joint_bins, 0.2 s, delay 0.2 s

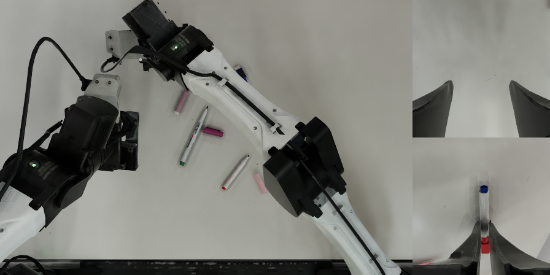R joints 43 155 140 -45 11 -54, 494 65 18, 51 21 -83, 85 0 52, 8. L joints -29 79 46 -29 -10 -21, 265 177 68, 50 -8 -87, -9 -99 4, 67. Camera 151 5 752, 19 0 -98, 0 -100 0

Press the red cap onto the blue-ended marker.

128 129 127 129 128 128 0 131 128 129 127 128 128 204
